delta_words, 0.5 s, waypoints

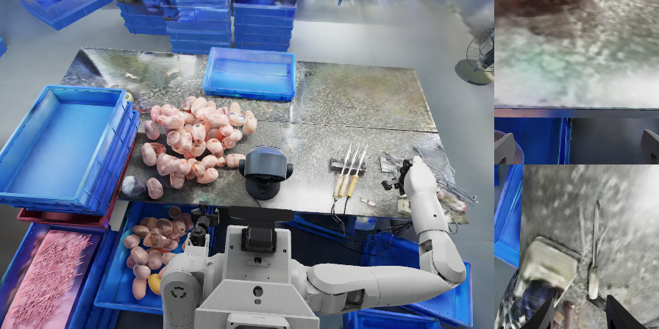R 775 1185 541, 17 97 -14, -18 17 97, 37. L -173 1297 473, 6 60 80, 100 -2 -6, 89. Camera 1304, 2 87 50, 100 -2 0

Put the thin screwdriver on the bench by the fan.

R left 10 down 86 away 7 tipaway 9 ccw 1 tipleft 2 close 1
